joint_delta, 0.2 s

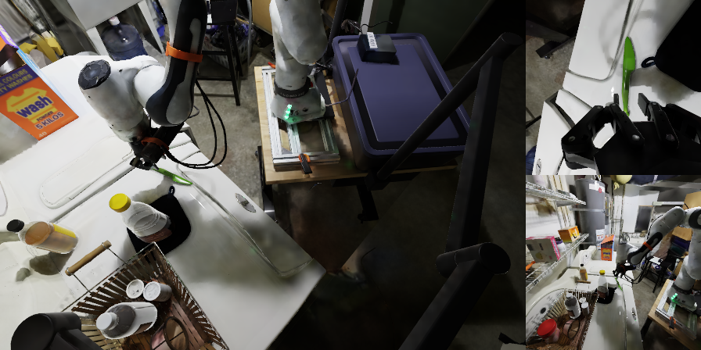R joints 13 12 18 -131 -6 142 64, 453 277 69, 0 0 -100, 47 88 0, 35. Camera 166 703 763, -4 -45 -89, -100 9 0

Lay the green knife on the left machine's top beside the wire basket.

R517554480506455547535499
